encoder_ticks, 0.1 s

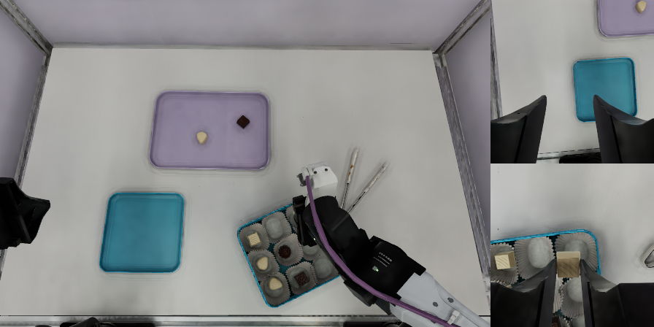R joints 42 74 42 -19 14 21, 252 -114 90, 62 24 -75, 29 -95 -6, 25. L joints 23 57 72 -60 21 19, 243 352 276, 75 -7 -66, -9 -100 1, 50. Camera 145 11 760, 32 0 -95, 0 -100 0
2522,2893,2524,1837,2209,2291,25,2314,2694,2864,1369,2283,2265,50

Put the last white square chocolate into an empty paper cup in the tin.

2521,2919,2527,1837,2211,2288,8,2314,2694,2864,1369,2283,2265,50
